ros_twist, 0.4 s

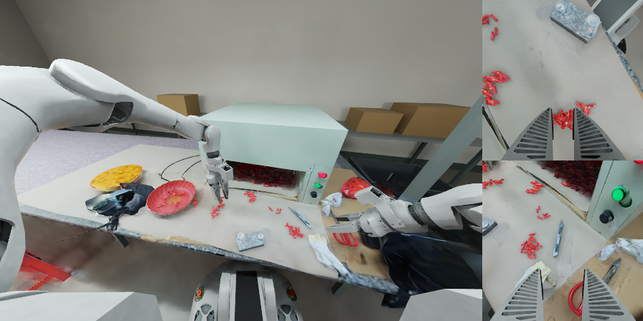R 225 -359 98, 46 33 -82, 58 -82 0, 72. L 378 116 83, -9 -11 -99, -73 68 -1, 36. Base. Camera -119 25 594, 87 0 -50, 0 -100 0

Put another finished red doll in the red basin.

right_twist: {linear: {x: 0.000, y: 0.000, z: 0.000}, angular: {x: 0.00, y: 0.00, z: 0.00}}
right_gripper: {position: 0.072}
left_twist: {linear: {x: 0.014, y: 0.209, z: 0.049}, angular: {x: -0.02, y: 0.03, z: 0.42}}
left_gripper: {position: 0.030}
cmd_vel: {linear: {x: 0.000, y: 0.000}, angular: {z: 0.000}}
